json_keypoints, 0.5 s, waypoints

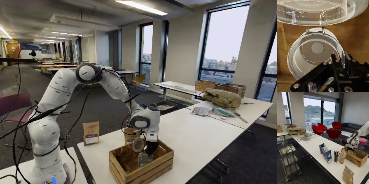R 545 -188 77, 0 1 -100, 100 2 0, 11. Camera 14 -739 717, 58 77 -26, 80 -59 3
{"arm": {"points": [544.7, -189.4, 196.5, 529.3, -188.7, 76.5, 560.6, -188.0, 76.5]}}

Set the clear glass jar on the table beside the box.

{"arm": {"points": [537.8, -179.8, 338.4, 527.3, -179.2, 218.5, 547.7, -178.7, 218.4]}}
